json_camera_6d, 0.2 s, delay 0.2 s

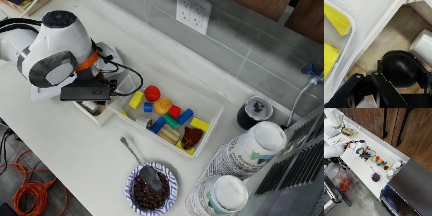R -210 -36 773, 4 46 89, -100 1 4, 48. Camera 707, 0 -46 -89
{"arm": {"position": [-0.210, -0.036, 0.773], "rotation": [-0.013, 0.887, -0.462, -0.999, 0.006, 0.040], "gripper": 0.048}}

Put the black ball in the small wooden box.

{"arm": {"position": [-0.209, -0.044, 0.776], "rotation": [-0.001, 0.889, -0.459, -0.998, 0.028, 0.058], "gripper": 0.008}}
